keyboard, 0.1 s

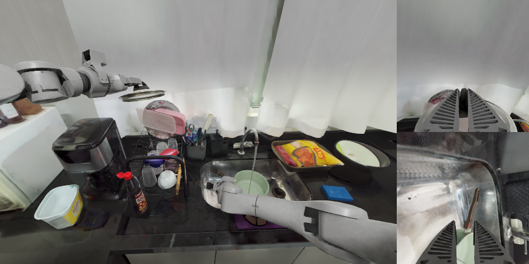R 141 748 618, 9 67 74, 16 -74 65, 41. L -258 188 674, 29 27 92, 94 -27 -21, 16. Base. Camera 894, 0 54 84, 100 1 0

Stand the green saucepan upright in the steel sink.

R> a1 r4 s2 z14 L> x16
